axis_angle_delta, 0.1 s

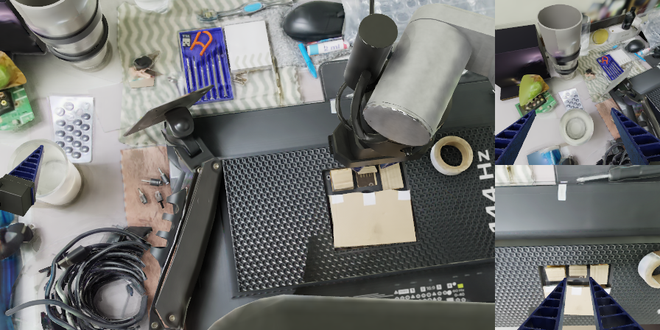R 353 -135 83, 0 1 -100, 17 -99 0, 32. L 334 318 223, 76 -23 -61, -26 -96 3, 103. Camera 144 25 896, 24 1 -97, 3 -100 0

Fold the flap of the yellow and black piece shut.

right position: 0.0 0.0 0.0; rotation: -0.14 -0.43 -0.89 0.1; gripper: 2.6
